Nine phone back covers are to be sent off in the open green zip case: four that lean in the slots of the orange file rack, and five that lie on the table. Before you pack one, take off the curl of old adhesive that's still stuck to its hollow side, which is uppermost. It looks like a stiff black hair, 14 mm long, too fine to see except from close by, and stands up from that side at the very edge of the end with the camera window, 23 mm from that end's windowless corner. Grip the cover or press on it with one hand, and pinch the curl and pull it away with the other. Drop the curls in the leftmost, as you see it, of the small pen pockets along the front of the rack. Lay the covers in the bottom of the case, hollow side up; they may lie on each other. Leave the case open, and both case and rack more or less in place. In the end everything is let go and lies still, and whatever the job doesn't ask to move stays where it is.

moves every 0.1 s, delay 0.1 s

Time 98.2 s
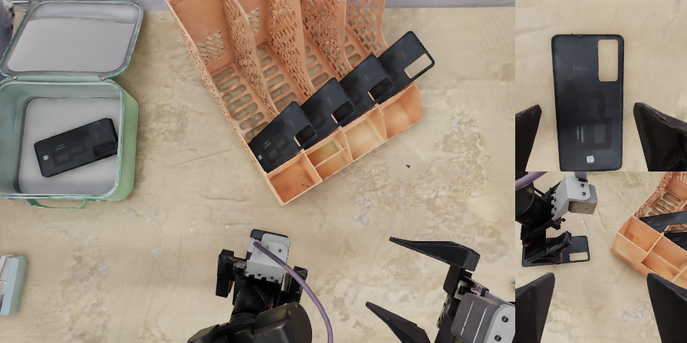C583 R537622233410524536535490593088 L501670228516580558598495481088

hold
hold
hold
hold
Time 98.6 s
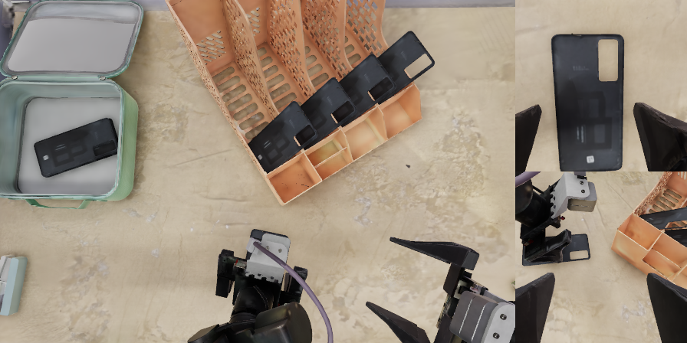C583 R537622233410525537536491593088 L501671228516580558598495481088

L500505498499500501500
L499509498498499503500
L499510498498499503500
L500509498498499503500
L501506499
L502503499
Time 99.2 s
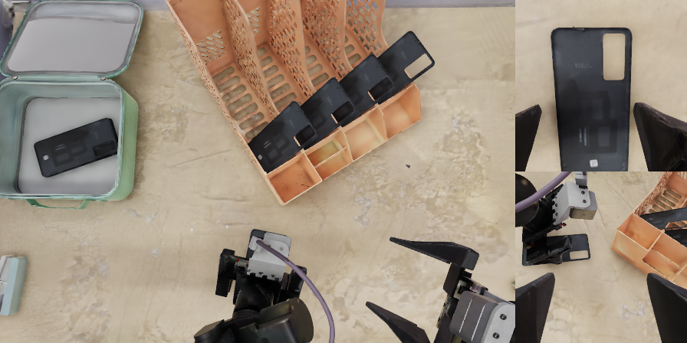C583 R537623233410525537536491593088 L500674227512582556598499481088

L502503499499499501500
L503503500
L503504500499499501500
L502505500
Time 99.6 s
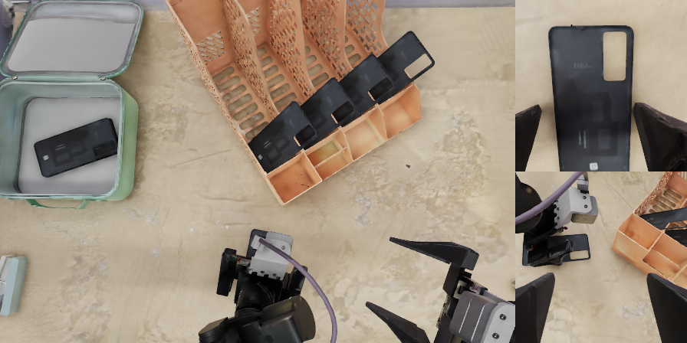C583 R537623232410525537536491593088 L500676227511583555598500480088

L502502500
L502502500
L502501499
L502501499
L501502499
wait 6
R500500500500500501460 L500501499499499500472
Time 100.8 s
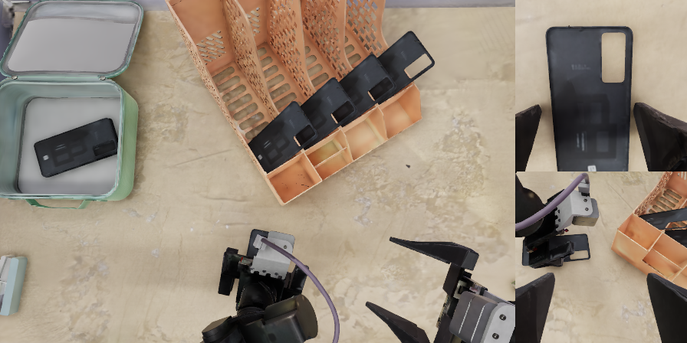C583 R537623232410525537535491593088 L500677227510582556598501481088

R500500500501499501460 L500501499499499500472
R500500500500499500460 L500501499499499500480
R500501499499499500478 L500501499499500500485
R500500498499499501483 L500501499499500500485
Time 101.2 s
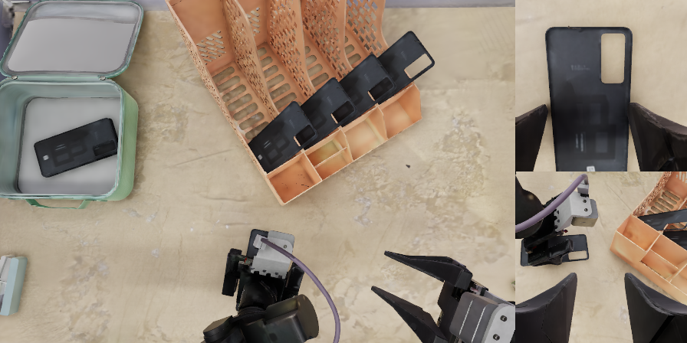C583 R537622233410524537535489593040 L501677227510582556598501482076

R500500498499500501494 L500501499499500500485
R500500498
hold
R500502499
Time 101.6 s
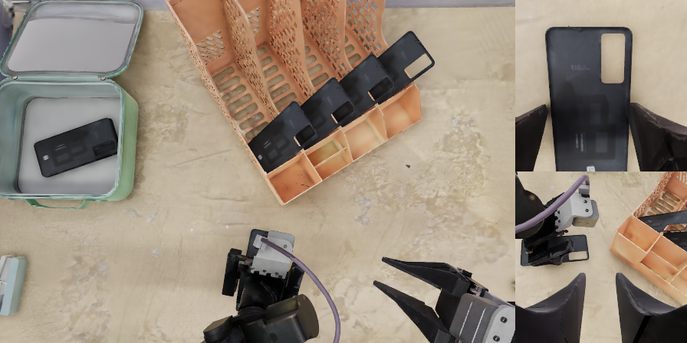C583 R537622233410524536535489593029 L501677227510582556598501482076

L499501498
L498502498499500501490
L493494493498499503490
L488487489497499505490
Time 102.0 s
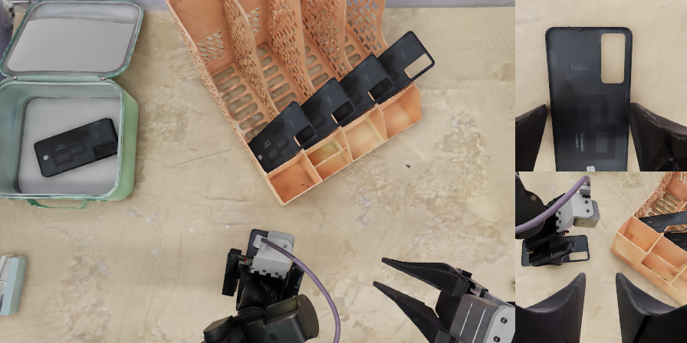C583 R537622232410524536534489593029 L501677227510582556598501482076

L491468485498501504490
L496450485500504502490
L506437490503512497490
L515432497506520492490
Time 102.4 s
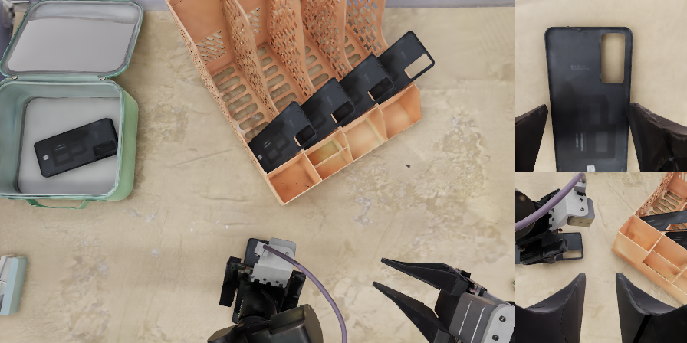C583 R537623232410524536535490593029 L500672223508585552598503480076

L517443504509531490490
L518455508511542491490
L517466513513549490490
L514473517514552489490
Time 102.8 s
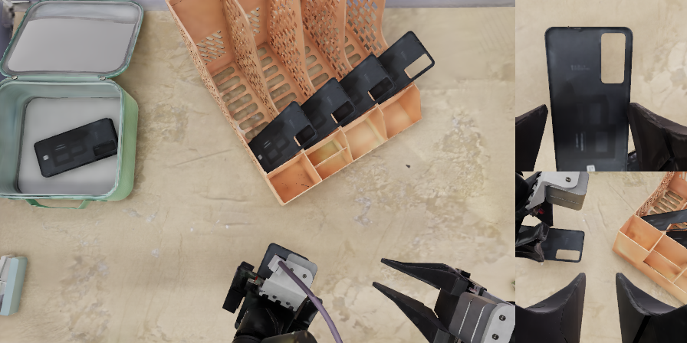C583 R537623232410524536535491593029 L506657222530581550589494456076

L515475517515554488490
L519472515516557485490
L521470513517558483490
L519470511518559482490
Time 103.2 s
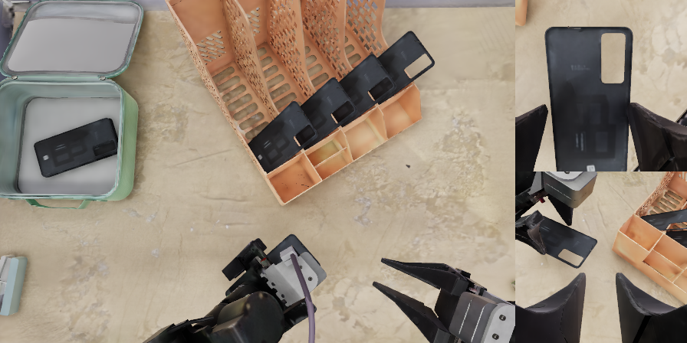C583 R537623232410524536535491593029 L508655227556575535562490422076

L517472511517555483490
L517475511516552484490
L518474513515544485490
L515473512514537486490
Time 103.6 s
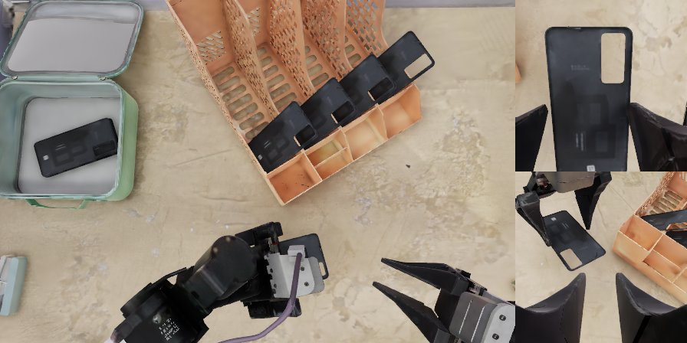C583 R537623232410524536535491593029 L511652231575565510520491403076

R497499507502502500500 L510476508511528489490
R495498513504503500500 L507480506509521491490
R485507515504503500500 L503484503507514493490
R476515516504502500500 L501486501506509495490
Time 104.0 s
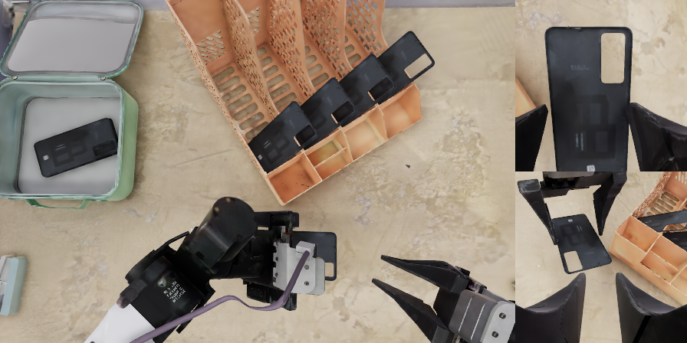C583 R536623234410523537536489593029 L514648235581559495497497400076

R474522516 L500487501505506496490
R478521518502503500500 L500487502505505496490
R483517520503504500500 L500486503504504496490
R485515518504503500500 L500486503504504496490
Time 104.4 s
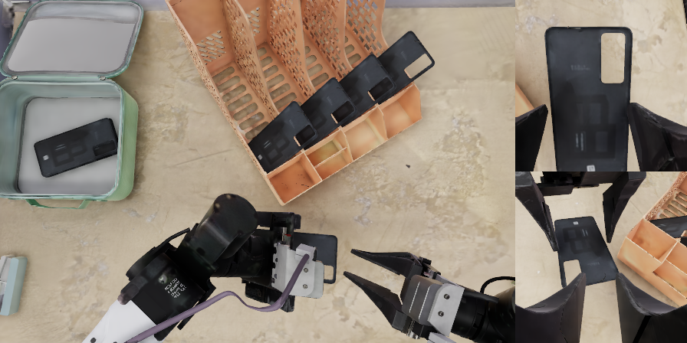C583 R528632235409524534533492594029 L514648234581558493493497400076

R487512513503503500500 L500487504504503496490
R490509509503502500500 L500491502503502497490
R494502507503502500500 L500494500
R497498507503502500500 L500495500
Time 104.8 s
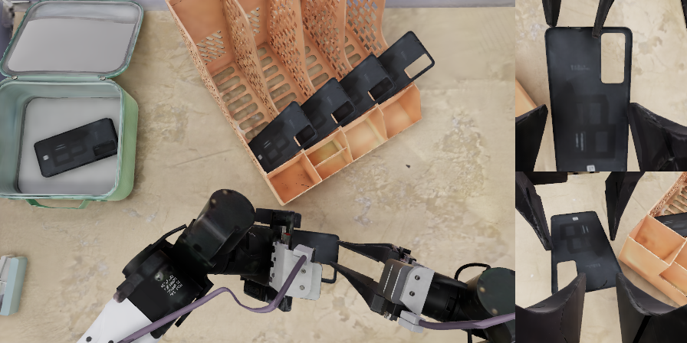C583 R525638237409525534533493594029 L514646235582556492490500401076

R498497506502502500500 L500495500
R498498504 L500495500
R498498504 L500496500
R498498503 L500497500
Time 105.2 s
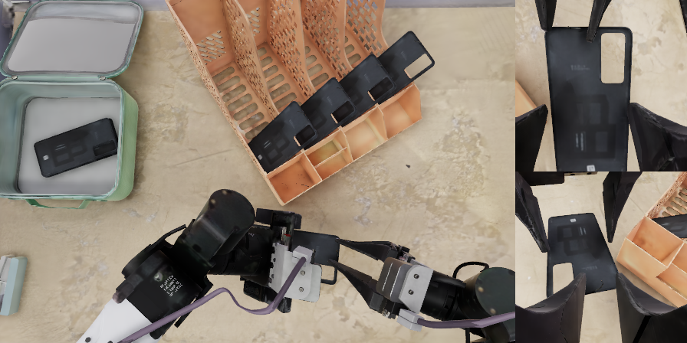C583 R524637238409524535534492594029 L514646235583556491489501401076

R499499503
R499499502
R500499502
hold
